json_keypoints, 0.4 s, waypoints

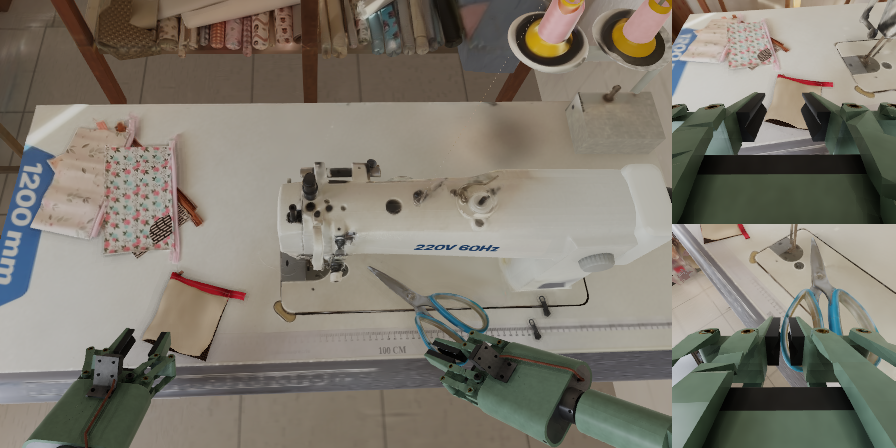R 682 -194 88, 43 49 -76, 75 -66 0, 8. L 727 220 91, 73 -13 -67, -16 -99 0, 38. Camera 586 -10 793, 40 -6 -92, -7 -100 4
{"right": {"points": [631.1, -252.5, 179.2, 672.1, -184.9, 87.8, 692.9, -203.4, 87.7]}, "left": {"points": [639.2, 234.7, 172.0, 722.1, 191.0, 91.6, 731.6, 248.3, 91.3]}}

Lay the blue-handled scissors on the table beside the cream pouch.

{"right": {"points": [645.8, -143.1, 139.3, 690.7, -79.2, 47.6, 705.6, -92.6, 47.7]}, "left": {"points": [640.0, 235.5, 170.0, 722.2, 190.4, 89.3, 732.4, 249.7, 88.9]}}
